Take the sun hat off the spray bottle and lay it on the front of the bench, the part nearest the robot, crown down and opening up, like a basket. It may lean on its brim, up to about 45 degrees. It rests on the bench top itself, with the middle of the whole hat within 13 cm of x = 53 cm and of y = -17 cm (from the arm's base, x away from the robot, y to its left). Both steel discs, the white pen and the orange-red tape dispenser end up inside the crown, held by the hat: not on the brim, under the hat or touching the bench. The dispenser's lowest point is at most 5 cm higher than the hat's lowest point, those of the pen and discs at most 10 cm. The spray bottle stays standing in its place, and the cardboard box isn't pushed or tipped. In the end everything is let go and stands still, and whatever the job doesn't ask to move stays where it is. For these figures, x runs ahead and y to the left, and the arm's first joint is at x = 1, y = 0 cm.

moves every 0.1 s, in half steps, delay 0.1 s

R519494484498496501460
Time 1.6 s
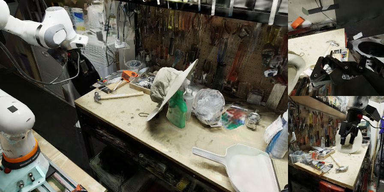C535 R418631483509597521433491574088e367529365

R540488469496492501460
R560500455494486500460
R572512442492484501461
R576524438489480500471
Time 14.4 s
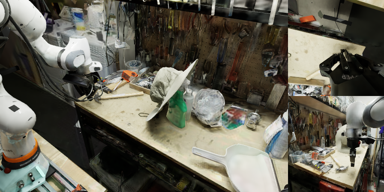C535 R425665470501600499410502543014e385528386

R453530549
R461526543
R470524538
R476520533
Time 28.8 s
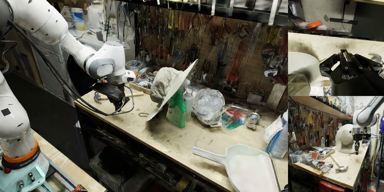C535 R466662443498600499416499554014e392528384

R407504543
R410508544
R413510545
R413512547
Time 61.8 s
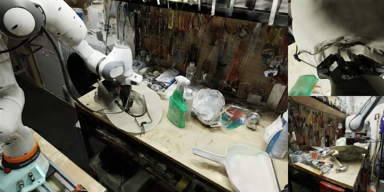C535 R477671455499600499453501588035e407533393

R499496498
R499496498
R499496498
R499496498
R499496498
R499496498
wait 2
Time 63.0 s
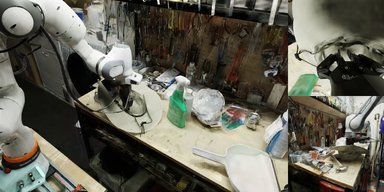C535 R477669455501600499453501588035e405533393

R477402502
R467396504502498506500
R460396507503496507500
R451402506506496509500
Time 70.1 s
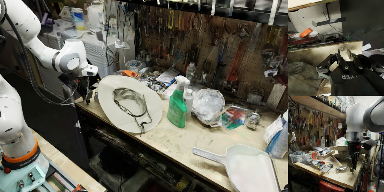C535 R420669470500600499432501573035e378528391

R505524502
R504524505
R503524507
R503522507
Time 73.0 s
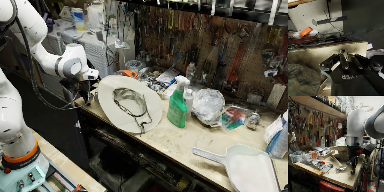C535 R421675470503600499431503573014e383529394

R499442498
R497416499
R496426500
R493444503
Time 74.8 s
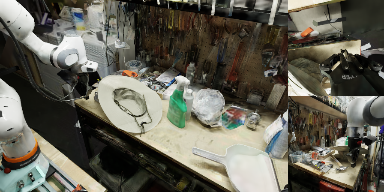C535 R421663470501600499432502573014e372528386

R526414457499506498490
R527410455501506497490
R528412450501506497490
R532416451501506497490
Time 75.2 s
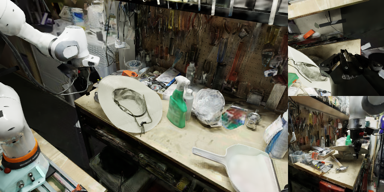C535 R425651464500600498434501575014e364529380

R537420451499508498490
R542424453499508498490
R549428455499508498490
R564436455497510499490
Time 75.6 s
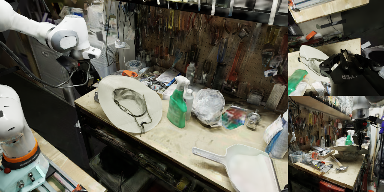C535 R430639458499600499437500577014e357531373

R577444457495510498490
R594462461495510498490
R605480465492510497490
R609506472492510497490
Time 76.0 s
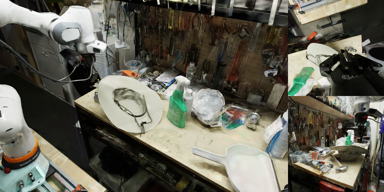C535 R438630453498600500441499580014e356531372

R610526478491508499490
R611546486493508498490
R613558492495508498490
R611568497496508495490
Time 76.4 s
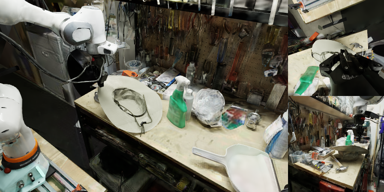C535 R450631450497600499445499583014e363529377

R607574499496508495490
R603578498496506495490
R599582500498506494490
R594586499498508494490
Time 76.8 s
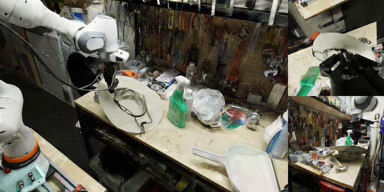C535 R462640449497600499448499585014e375528383

R590588499498508494490
R584592499498508494490
R577592500498508494490
R561572502498506494490
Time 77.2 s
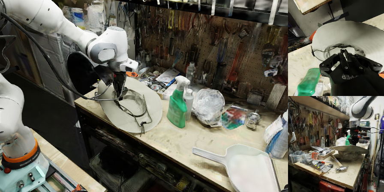C535 R471651449497600500450499587014e388528387

R553568503498506494490
R546562503499504492490
R541558501499504492490
R537554501499504492490
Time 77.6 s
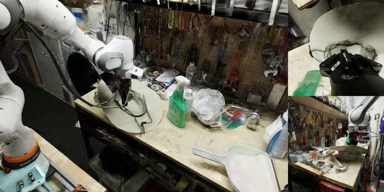C535 R476659449496600500451499587014e397530389

R532548500500504494490
R530542499498504494490
R526538500497504493490
R526536500499504492490
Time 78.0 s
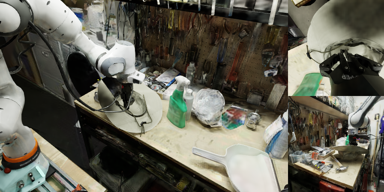C535 R478664448496600500452498588014e402531391

R524536501499502492490
R522532500500502494490
R519530499500502494490
R519526499500502494490
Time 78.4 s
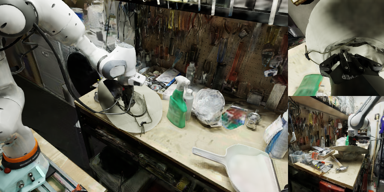C535 R479667448496600500452499588014e404532391

R519522499499502492515
R519518499499502492514
R517516500499502492514
R517516500500502494505
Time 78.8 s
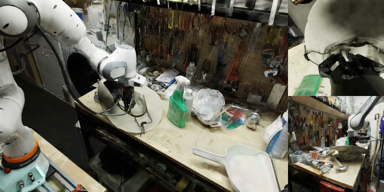C535 R479668448496600500452499588025e405532392

R517516500500502494500
R513516499
R507512502
R503506501
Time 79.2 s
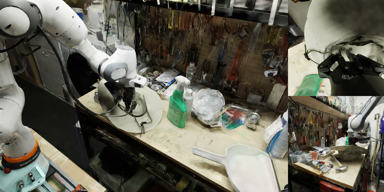C535 R481670448499600499453500588028e406533392

hold
R499496503
R499496503
R498496501
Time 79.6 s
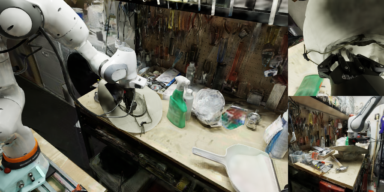C535 R481671448499600499453500588028e407533392

hold
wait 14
R495476515498496501500
R493454531498490501500
R492434550498484501500
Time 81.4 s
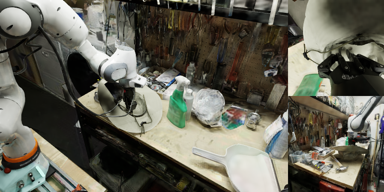C535 R481670449500600500452500588028e406533392

R493424563500480500500
R492424572501478502500
R491430575501476504500
R490436577501474504500
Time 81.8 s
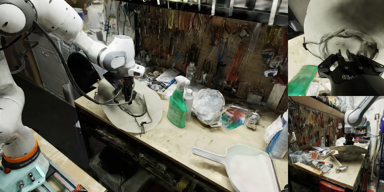C535 R480659457501600499445502584028e402532392

R489440582502474506500
R488444584502474506500
R487444587502472506500
R488448591502472506500
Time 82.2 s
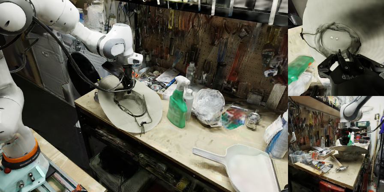C535 R479650468502600498436503577028e400531393

R487454593502472506500
R489460597503472507500
R491466598503470507500
R492472600500470506500
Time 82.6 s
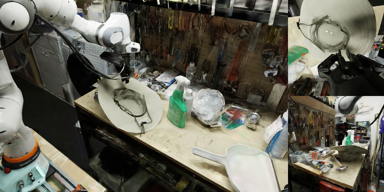C535 R475641480503600500427502568028e400532395

R490478601500470506500
R489486603498472505500
R488492606498472505500
R484504607498472505500
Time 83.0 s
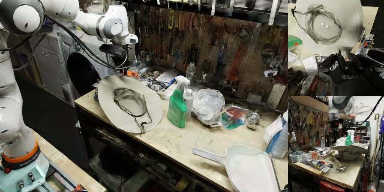C535 R472635492502600500419502558028e404534399

R482514606498474507500
R479536601498474507500
R477552593498476507500
R475572579498476505500
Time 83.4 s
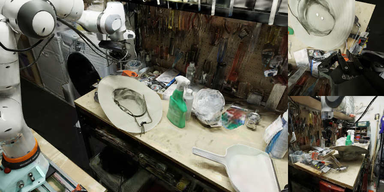C535 R468636506502600500412502548028e409537404

R475584568498478505500
R478592554500480504500
R484590547501482504500
R491576538503486503500
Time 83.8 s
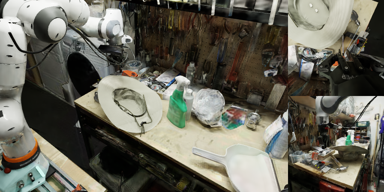C535 R463646512500600497409501540028e414542410

R495568530503488501500
R499560524504490500500
R500556522504490500500
R498552518504492500500
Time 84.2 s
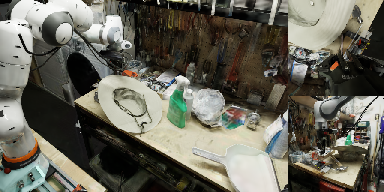C535 R461654515500600497407501537028e417545413

R498546516502492499500
R499544513502492499500
R500534515502494499500
R501534514504494499500
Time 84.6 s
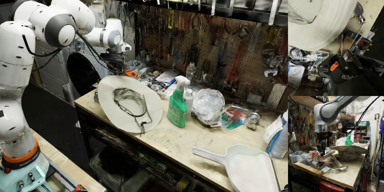C535 R461658515499600497406500535028e418546414

R503536514504494499500
R503540512504494499500
R502538510502494499500
R504532509
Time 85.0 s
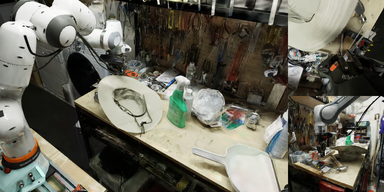C535 R460660515499600498406500535028e419547414

R504526511
R505522513
R505522513
R505522513
